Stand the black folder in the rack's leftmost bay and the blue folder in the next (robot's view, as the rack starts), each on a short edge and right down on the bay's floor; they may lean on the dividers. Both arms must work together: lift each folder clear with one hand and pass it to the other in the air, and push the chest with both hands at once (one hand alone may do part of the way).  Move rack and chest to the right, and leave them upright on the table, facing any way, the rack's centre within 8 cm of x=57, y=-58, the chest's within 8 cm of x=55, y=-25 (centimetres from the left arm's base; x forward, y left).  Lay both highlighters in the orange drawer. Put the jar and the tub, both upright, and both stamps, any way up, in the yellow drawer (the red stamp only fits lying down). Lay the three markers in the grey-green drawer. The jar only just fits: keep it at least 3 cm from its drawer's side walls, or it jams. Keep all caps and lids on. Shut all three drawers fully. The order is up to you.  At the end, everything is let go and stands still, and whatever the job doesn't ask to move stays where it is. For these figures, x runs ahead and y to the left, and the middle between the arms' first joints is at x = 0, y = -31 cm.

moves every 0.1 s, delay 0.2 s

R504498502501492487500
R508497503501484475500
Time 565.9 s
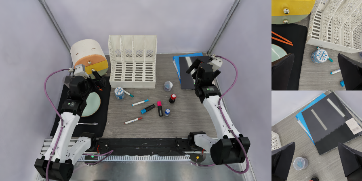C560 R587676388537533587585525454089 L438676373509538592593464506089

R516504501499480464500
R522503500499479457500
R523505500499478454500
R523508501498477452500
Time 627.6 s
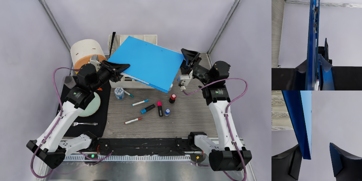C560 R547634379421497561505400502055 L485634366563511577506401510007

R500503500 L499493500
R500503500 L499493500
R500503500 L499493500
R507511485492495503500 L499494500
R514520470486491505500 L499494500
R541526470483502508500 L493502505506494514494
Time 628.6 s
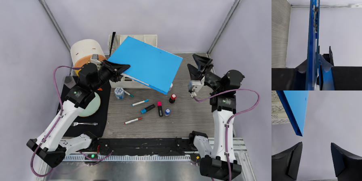C560 R561636370427497568511401507059 L485637367558516579519402507007

R533569516460524526500 L479482508524483539494
R532573520460529526506 L480485510524483539494
R528576522461532525506 L481492512523482539494
R513578520464531525511 L481493510522482539494
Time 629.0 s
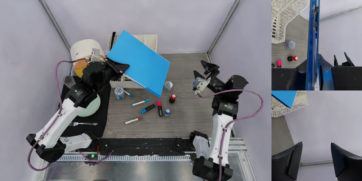C560 R571647370441504580532409528059 L484636368543520588554416492007

R502578518465530524507 L482488508522482537494
R494580513466530524511 L481482505522483533494
R491579511466531523507 L480480504520483529494
R489571512467531523512 L479483504518484525494
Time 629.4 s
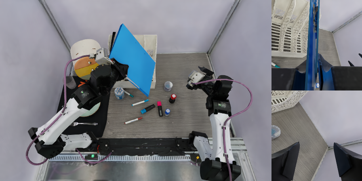C560 R571666375457520588558431544071 L483637369528516595583446485007

R487562514469531523508 L481487503516485523494
R487562513469531522506 L484492504515487522494
R485566511469530522500 L486493503514488520494
R482567510469527521500 L489492505514491517494
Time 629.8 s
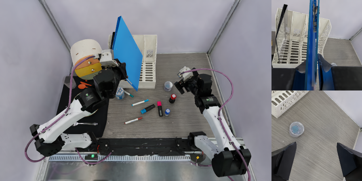C560 R563687379469541586579461547083 L480634370515504599595472487007

R479568509469525520500 L492491507514494514494
R485557507475520514500 L497498510513496511494
R490544505481515509500 L500506512513497509494
R496521505490510505500 L500509512512498507494
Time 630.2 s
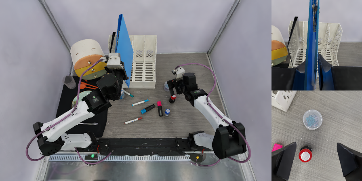C560 R557710381478565573593491535084 L478635372509495600599492491007

R498505506497506502500 L499509512512498505494
R499496507500504501500 L499506511513499503494
R499495506 L499504510514501501494
R499495506 L500506510514502500494
